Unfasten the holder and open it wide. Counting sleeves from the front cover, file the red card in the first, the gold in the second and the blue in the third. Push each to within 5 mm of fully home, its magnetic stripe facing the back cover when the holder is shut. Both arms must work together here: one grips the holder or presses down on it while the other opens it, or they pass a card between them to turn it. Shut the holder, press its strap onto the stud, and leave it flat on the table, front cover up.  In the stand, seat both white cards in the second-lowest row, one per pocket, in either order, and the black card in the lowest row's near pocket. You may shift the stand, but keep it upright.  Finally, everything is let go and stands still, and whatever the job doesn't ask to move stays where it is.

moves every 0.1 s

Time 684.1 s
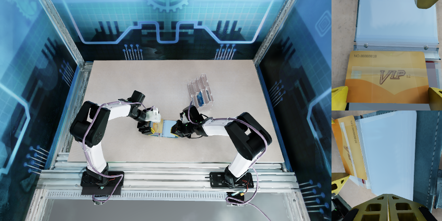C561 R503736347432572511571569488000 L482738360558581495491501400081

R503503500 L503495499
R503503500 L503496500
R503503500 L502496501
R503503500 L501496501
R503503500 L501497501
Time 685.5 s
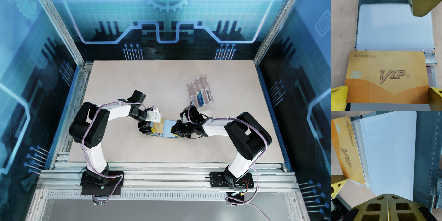C561 R503736347432572511571569488000 L483736360559580495490501400081

R503503500
R503503500
R503503500
R503503500
R503503500
R503503500
R503503500
R503503500
R503503500 L499501500
R503503500
R503503500
R503503500
R503503500
R503503500
R503503500
R503503500
R503503500
R503503500
R503503500
R503503500 L500502500
R503503500
R503503500
R503503500
R503503500
R503503500
R503503500
R503503500 L500502499
R503503500 L500502499
R503503500 L500502499
R503503500 L500502499
R503503500 L500502499
R503503500 L500502499
R502503500 L500502499
R503503500 L500502499
R503503500
R503503500
R503503500
R503503500
R503503500
R503503500
R503503500
R503503500
R503503500
R503503500
R503503500
R503503500
R503503500
R503503500
R503503500
R503503500
R503503500
R503503500 L502501498500501500490
R503503500 L504501496500502500490
R503503500 L506501494500503500490
R503503500 L506501494
R502503500 L504500496
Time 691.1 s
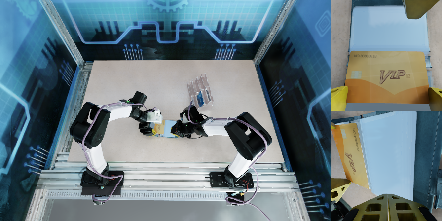C561 R503736347432572511571569488000 L485736358559581494488501401081

R503503500 L503500497
R503503500 L503500497
R503503500 L503500497
R503503500 L503500497
R503503500 L503500497
R503503500 L503500498
R503503500 L503500498
R503503500 L503500498500502498490
R503503500 L503500498499502496490
R502503500 L503500498499502495490
R503503500 L503500498499502493490
R503503500 L503500498499502492490
R503503500 L503500498499502492490
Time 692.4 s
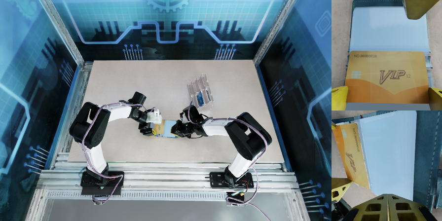C561 R503736347432572511571569488000 L485737358561579494489502401081

R503503500 L503499498499502493490
R503503500 L503499498498502494490
R503503500 L503499498498502495490
R503503500 L503498498498502495490
R503503500 L503498498499502495490
R503503500 L503498498499502495490
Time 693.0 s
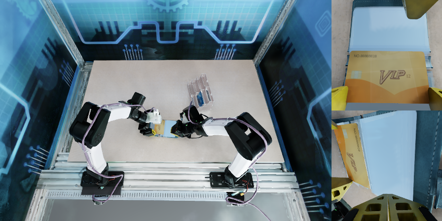C561 R503736347432572511571569488000 L485737358562578495489502401081

R503503500 L503498498499502495490
R502503500 L503497498499502496490
R503503500 L503497498499502496490
R503503500 L503497498499502496490
R503503500 L503497498499502497490
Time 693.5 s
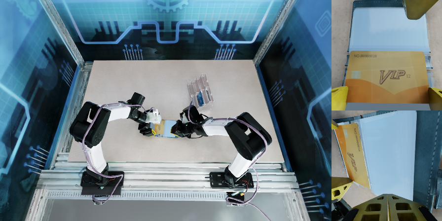C561 R503736347432572511571569488000 L485737358564577494489501401081

R503503500 L503497498500502497490
R503503500 L503497498500502498490
R503503500 L502497499
R503503500 L502497499
R503503500 L502496499
R503503500 L502496500
R503503500 L502496500
R503503500 L502496500
R503503500 L502496500
R503503500 L502496500
R503503500 L502496500
R503503500 L502496500
R503503500 L502496501
R503503500 L502496501
R503503500 L502496501
R503503501 L502496501
R503503500 L500497503
R503503500 L498497505501499499490
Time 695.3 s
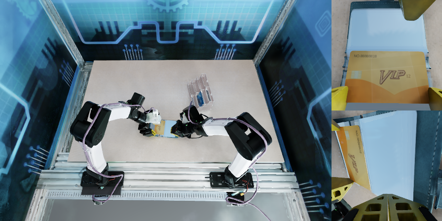C561 R503736347432572511571569488000 L485737357564576492488500401081

R503503500 L495498507501498499490
R503503501 L494499510501497499490
R503503501 L494499510501496499490
R503503501 L495499509500496500490
R503503501 L495499508500496500490
R503503501 L495499508500496500490
R503503501 L495499508500496500490
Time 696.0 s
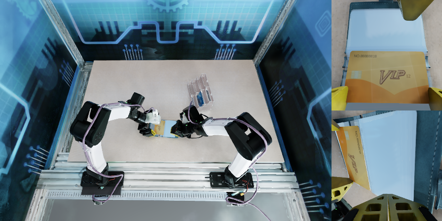C561 R503735347431572511571569488000 L485737357565576492487500401081

R503503501 L495499508500496500490
R503503501 L496500508500497500490
R503503501 L496500508501497501490
R504504501 L497500508502497501490
R504504501 L498500508502497501490
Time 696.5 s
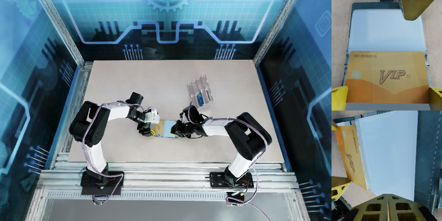C561 R503735347431572510571569488000 L484737357566575491488499401081

R503503502 L499501507502498501490
R503503502 L499501507502498502490
R503503502 L499502506502498502490
R503503502 L497506501501498504490
R503503502 L494510495498499505490
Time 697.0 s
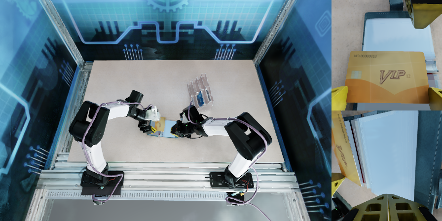C561 R503736347431572510571569488000 L486734361569573495489503401081

R503503502 L493511494498499505490
R503503502 L493510493498499505490
R503503502 L494510493498499505490
R503503502 L494509493498500504490
R503503502 L496506494498500502490
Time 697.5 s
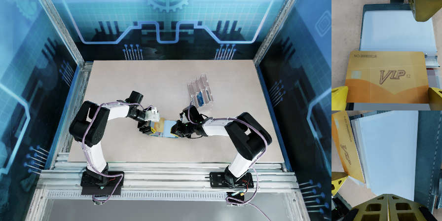C561 R503736347431572510571569488000 L484736360566575495490503401081

R503503502 L497504496
R503503502 L499502496
R503503502 L500501498
R503503502
R503503502
R503503502
R503503502
R503503502
R503503502 L499501497
R503503502 L499501496
R503503502 L499501496
